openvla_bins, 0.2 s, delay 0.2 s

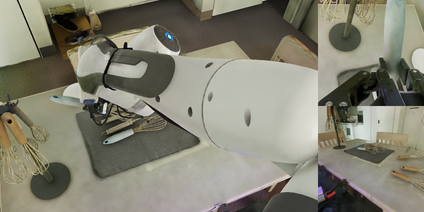R -200 -8 789, -64 38 67, -13 -91 39, 24. Camera 958, 0 -63 -77

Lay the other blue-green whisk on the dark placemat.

135 135 141 126 135 120 0
